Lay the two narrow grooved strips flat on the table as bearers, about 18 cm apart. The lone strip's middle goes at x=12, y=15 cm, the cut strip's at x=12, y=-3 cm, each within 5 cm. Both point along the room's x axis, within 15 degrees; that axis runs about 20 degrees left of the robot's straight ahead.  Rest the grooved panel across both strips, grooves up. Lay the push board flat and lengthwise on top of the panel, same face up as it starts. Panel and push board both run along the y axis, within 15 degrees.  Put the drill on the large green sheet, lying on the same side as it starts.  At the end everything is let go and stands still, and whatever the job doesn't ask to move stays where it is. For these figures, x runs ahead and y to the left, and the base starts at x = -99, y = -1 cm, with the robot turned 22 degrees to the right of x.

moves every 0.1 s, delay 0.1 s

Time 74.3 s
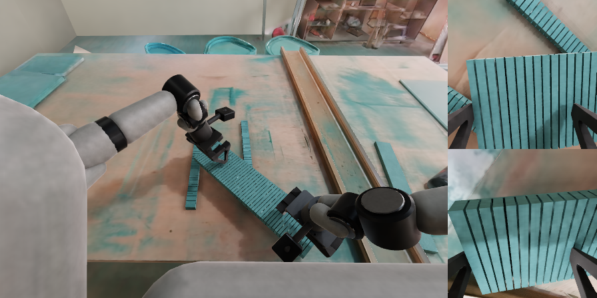C546 R549629309501597523432484572090e611525272 L496626364535593511563485424090e438561293

R495494507503499501500 L510499493498502498500 B495492518
R495494506503499502500 L510500493497502498500 B495493518
R495494506502499502500 L510500493497502498500 B495493519
R495494506502498501500 L510500493498502497500 B496495513
R495494506503499501500 L510500492498502497500 B497497508
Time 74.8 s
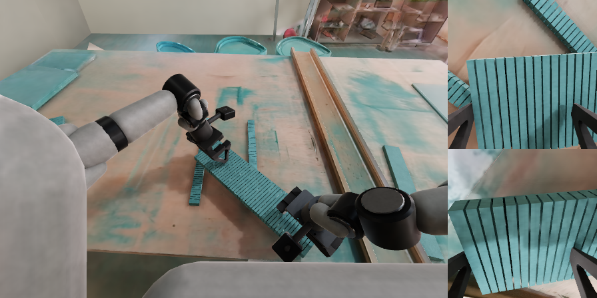C546 R549629309501597523433483572090e611525272 L496625365535593511564486424090e438561294

R495494507503499501500 L509500492497502498500
R495494506502499501500 L509500492497502498500
R494494506502498502500 L510499492497502498500
R494494506502498502500 L510499493498502497500
R495494507503499501500 L510499493498502497500
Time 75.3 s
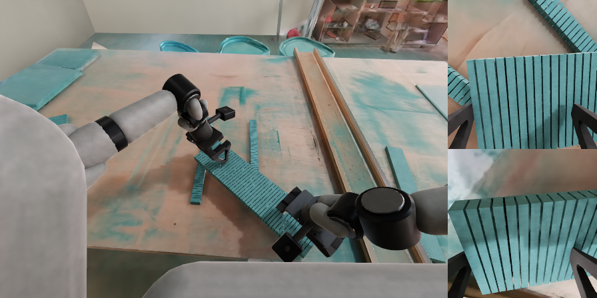C546 R548629309501597523432484572090e611525272 L496625365535593511563486424090e438561293

R496494508503499501500 L509500493497502497500
R496494507503499501500 L509500492497502498500
R495494507503499501500 L509500492497502498500
R495494507503499501500 L510500492498502498500
R495494507503499501500 L510500493498502498500
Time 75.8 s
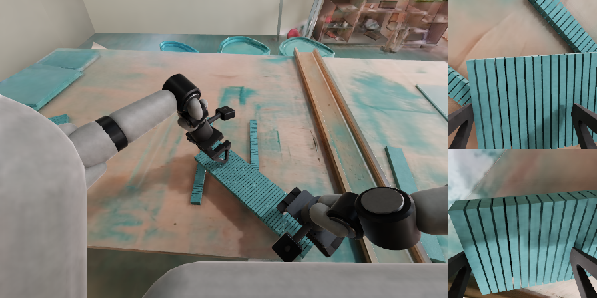C546 R549629309501597523433484572090e611525272 L496625365535593511563485424090e438561293

R495494506503498502500 L510500493498502498500
R495494506502498502500 L510500493498502498500
R495494512503497501500 L507500495498500497500
R496494519503495501500 L503500497498497497500
R496494528503492501500 L498500501498494498500
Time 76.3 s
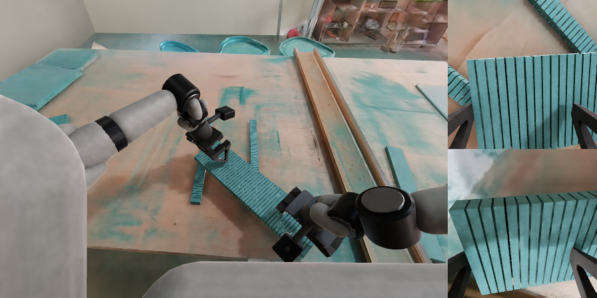C546 R549629311500597523431483570090e611524272 L495625366535593512565485426090e438562293

R496494531503490501500 L495501501498493498500
R496494535502489501500 L494502502497491498500
R495495537502488502500 L492504502497490498500e500504498
R494495538502488502500 L492503503498490497500e500503499
R491494537502488502500 L492501504498490497500
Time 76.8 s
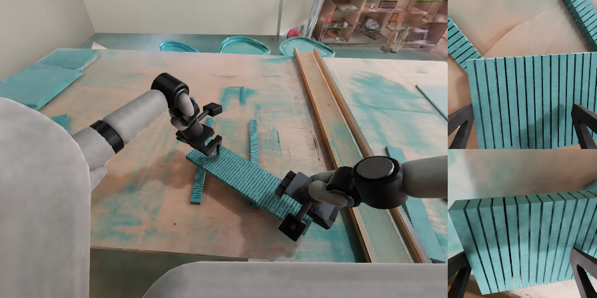C546 R550630324497597523420483558090e609524275 L488626369532593517576485437090e438565292

R488494538502487502500 L491500506499489497500
R487496536501487502500 L493503504498490498500
R488497535501487502500 L494504503497490498500e504506500
R487497535501487503500 L495502504498490498500e504504500
R485497535500487503500 L495500506499489497500
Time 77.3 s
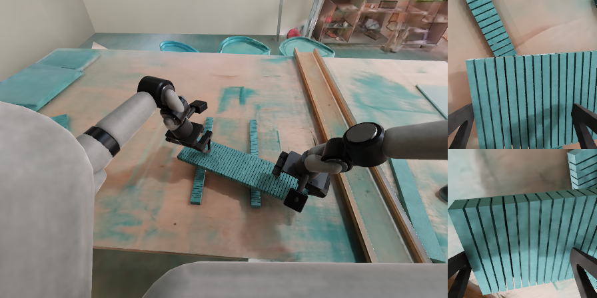C546 R550630344492597523410483539090e604527283 L479627373528593523588485455090e438569290

R483497534500487503500 L495499507500489497500
R482499533500486503500 L495502505499490498500
R482500532500486503500 L495503504498490498500
R481499532499487503500 L497501505498490498500
R479499531499487503500 L496501506499489498500e509507501
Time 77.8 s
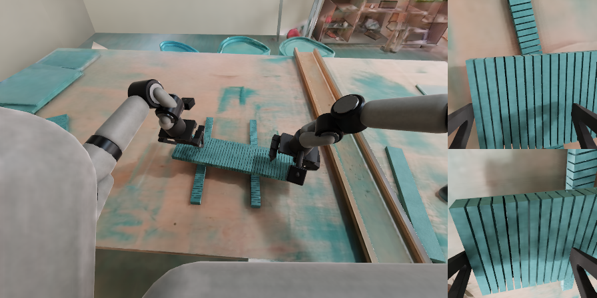C546 R548630363487597521403483519090e596533293 L473627377524592530595484474090e442575290

R479501525499488502500 L498502504499491499500e517517499
R479503519499490503500 L498502504500492499500
R480505512498492503500 L503504501500494499500
R485506508498494503500 L506505500500496499500e518514498
R484509503499496503500 L505509501
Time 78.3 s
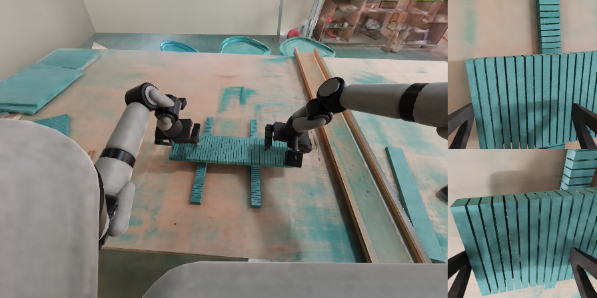C546 R547631374485597520402484506090e586538300 L470629379520592533598483487090e449583289

R482511500499498503500 L504510503
R482513498499498503500 L504513502
R481513497499498504500 L503512502
R482513496499498504500 L504510502
R483512497499499504500 L505510502e505503500
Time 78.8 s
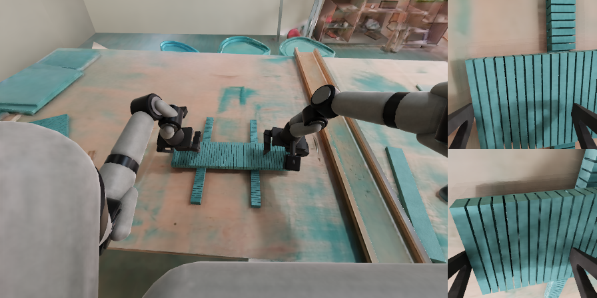C546 R546638375486597519401485504090e582543302 L470637378519593532598484489090e450584288

R489506497499499504500 L499507501e503501500
R494501497499499504500 L495502501
R498500496499499503500 L493501499
R498500496 L493500500
R501500496 L492500500
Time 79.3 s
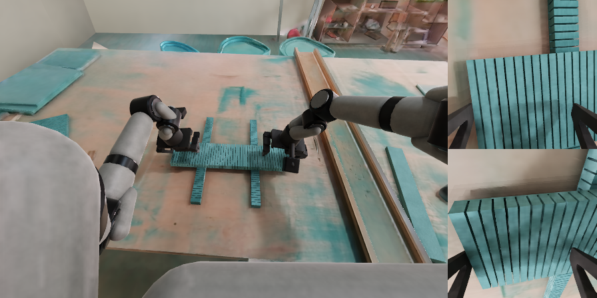C546 R546639376483597519402482504090e582544303 L469638379521592532598482487090e449584288

R504501496 L489501500
R507501495 L487502500
R509501496 L486501500
R509502495 L485500501
R508502496 L486500502
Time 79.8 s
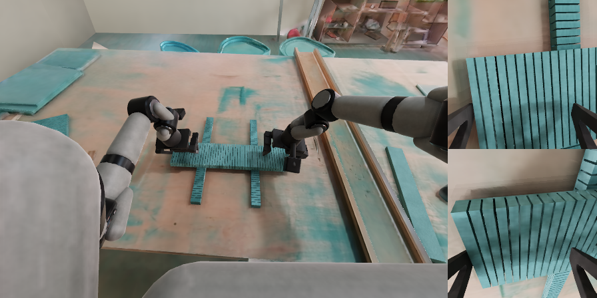C546 R546639375480596519402479503090e582544303 L468638379523592532597480486090e448583288

R508503496 L489499502
R506503496 L490500501
R506503496 L490500501
R506502496 L490500501
R506502496 L490500501
R505502497 L493499501
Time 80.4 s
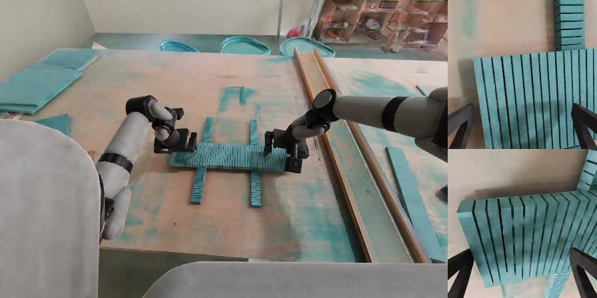C546 R547639375481596519402480503090e583544302 L467638379523592532597480487090e447582288

R503502498 L495499500
R501501498 L496499500
L498499500
hold
hold
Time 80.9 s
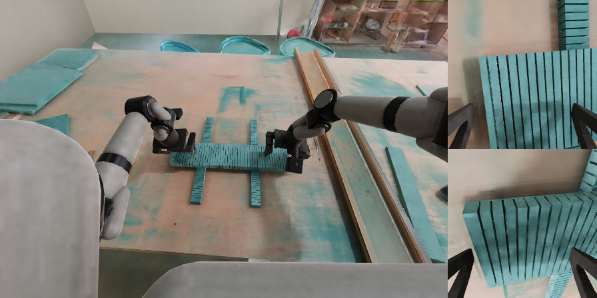C546 R547639375481596519402480503090e584543302 L466639379522592532597481487090e447582288

R503488499 L497490500
R505476499 L495482500
R513464499500502500500 L487469499
R518458501500505500500 L482460498
R520472498499510500500 L473467494
R518488497498513501500 L469478490
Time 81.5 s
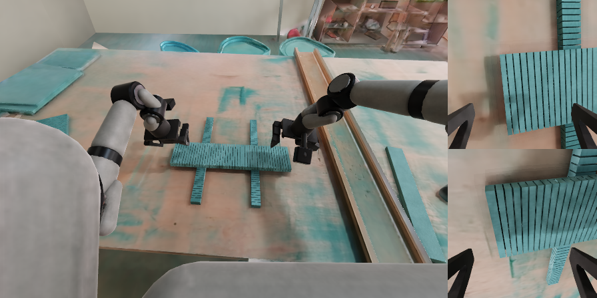C546 R553625374481596519403479510090e589536299 L459625379521592533598482487090e443580288

R513497496498512501500 L472487488
R514500494497513501500 L473489486
R515499494497515502500 L472487485
R514500496498513501500 L475489488
R517500495498514501500 L480491490e479482491
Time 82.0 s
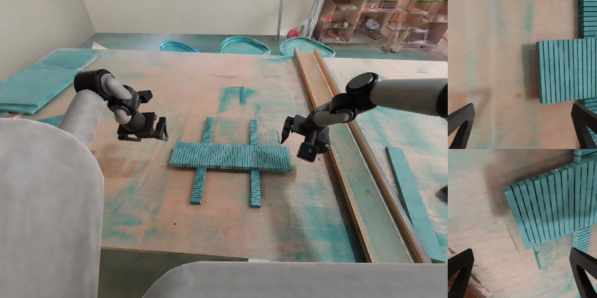C546 R560625372483597518409477534090e595533294 L443619374520592533598484488090e433575283

R517499494497517502500 L485492490e480481491
R521500492496519502500 L487494494
R523499493496520501500 L492495499
R521499493496520502500 L501497501
R521499493497519502500 L502498501e495490500
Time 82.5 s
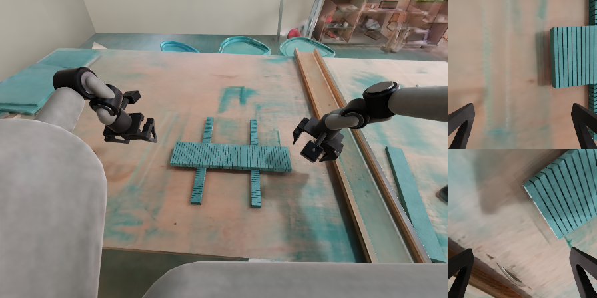C546 R568626368485597518425477562090e601531289 L439618370521593531598482487090e427570280

R522499493497519502500 L502498501e493487499
R522499492496520502500 L497498500
R521499493496520502500 L498499500
R521500492496519501500
R521500491496519502500 Le494487499
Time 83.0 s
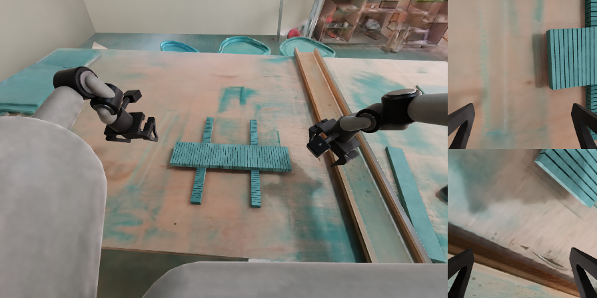C546 R578626365487598517451479585090e605529284 L440617371521592532597482487090e426567280

R520500491496519502500 Le493485499
R521500492496520502500 L497498500
R520501491496520502500 L498497501
R520500491496519502500
R521500491496519502500 Le495486500
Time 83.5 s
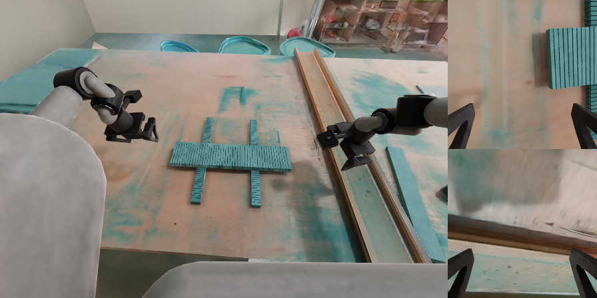C546 R588625362489598516484483597090e608527280 L440617371522592532597482487090e425564280

R520501491496519502500 Le494484500
R519501491496520502500 L497498500
R519501491497520503500e507502492 L498499500
R519501492498519503500e508502491
R521501492500520503500
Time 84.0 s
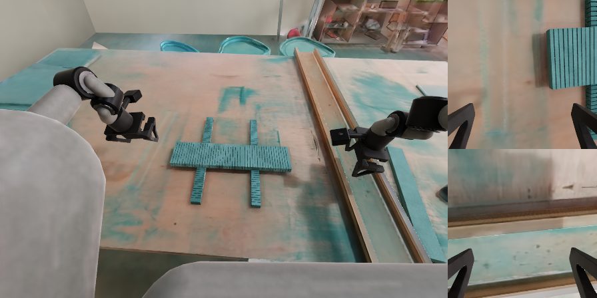C546 R598626358490599513518489598090e611527277 L440617371522592532597482487090e423561280

R521501493502520503500 Le496486500
R519500494503519504500 Le496484501
R520499494503520503500 L498497501
R521500493503520503500 L498496502
R520500494503519503500
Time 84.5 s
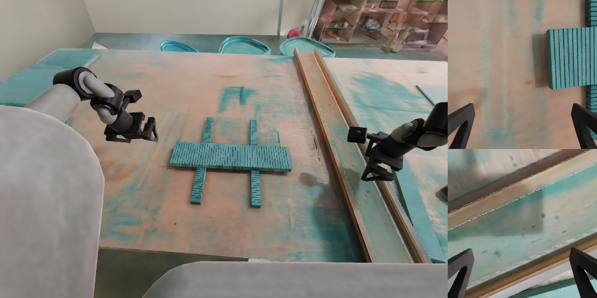C546 R607627354490597520547487587090e613527273 L440617371522592532597481487090e422558280

R521500494502520503500 L501501499
R520501493502520503500
R520501493503519503495 Le498488500
R521501492503520503495 Le497487500
R521500493502520503500 L498497500
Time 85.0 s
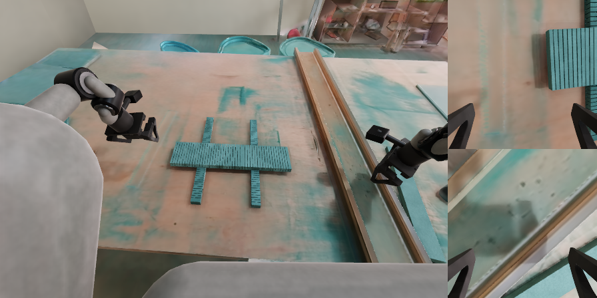C546 R618628351493595529577487563085e616527269 L441618370522593531597482487090e422556280

R521500493502519503500 L499497501
R521500494503519503500
R522501492502520503500 L502500499
R523501492502521503500
R523500492502520503500
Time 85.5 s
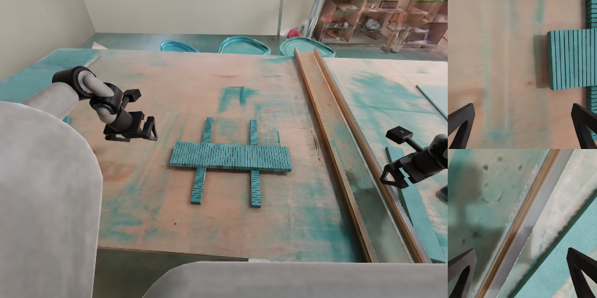C546 R625629348496594534593490537085e617528266 L440617371522592532597482487090e422555280

R523501492502520503500 Le499491501
R523501492503520503500 Le499490501
R522500493503520503495 L498498501
R521500493502518502495 L499498501
R515499497502512501500
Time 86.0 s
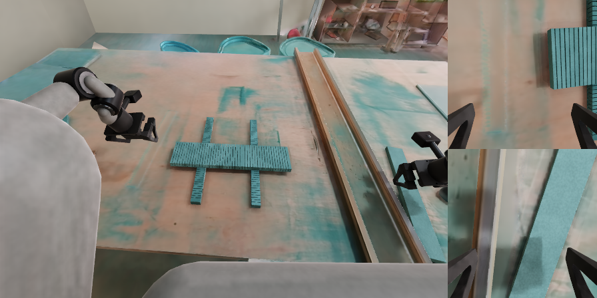C546 R637630344505592538600495500080e618528265 L440617371521592532598482487090e421553280

R511499498502510501500
R511499498502510502500
R513498497501510501500
R512498497501509501500
R506498499501505501500
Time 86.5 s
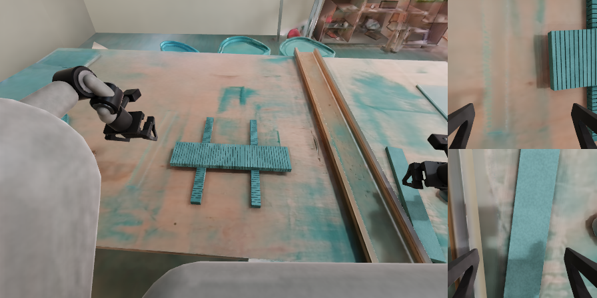C546 R641630343508592539599498484080e619529264 L440617371521592532598482487090e421553280

R506499499501505500500 Le500493501
R508498499501507500500 Le500492501
R510499498501508501500 L499497501
R509498498501506501500 L500498501
R506498499501504500500
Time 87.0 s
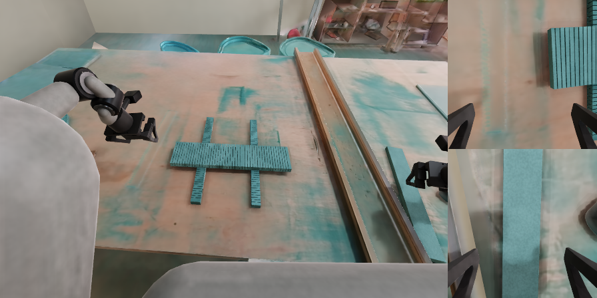C546 R644630342510591539597500476080e619529264 L440618371521592532597482487090e421551280

R502498500
R501498501
hold
hold
hold
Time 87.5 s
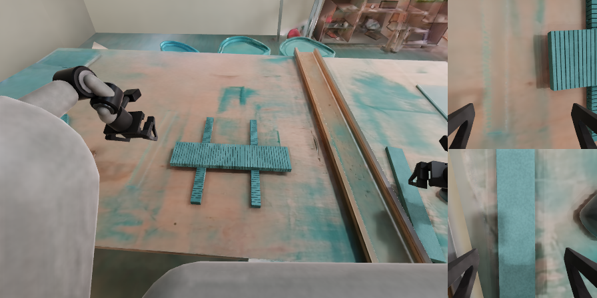C546 R645630342511591540596500473080e619530264 L440617371521592532598482487090e421551281

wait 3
R499507499
R498515499
R498522498
R495523499
R495517500
R497513501
